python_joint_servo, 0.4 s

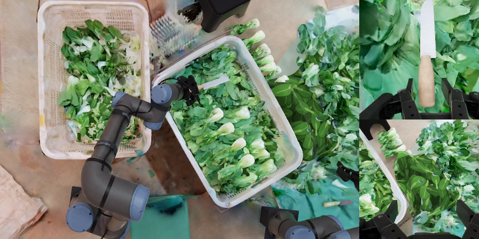R joints -71 -54 -112 -76 83 14, 376 -539 605, 48 3 -88, 3 -100 -1, 88. L joints -104 -120 -100 -29 62 40, 609 71 290, 20 -54 -82, -88 -47 9, 47. Camera 443 310 1896, 1 -12 -99, 13 -98 12
right.servo_j([-1.244, -0.942, -1.959, -1.322, 1.448, 0.249])
right.gripper.move(0.088)
left.servo_j([-1.816, -2.099, -1.738, -0.498, 1.081, 0.697])
left.gripper.move(0.047)

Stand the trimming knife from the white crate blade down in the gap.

left.servo_j([-1.816, -2.098, -1.738, -0.497, 1.081, 0.696])
left.gripper.move(0.006)
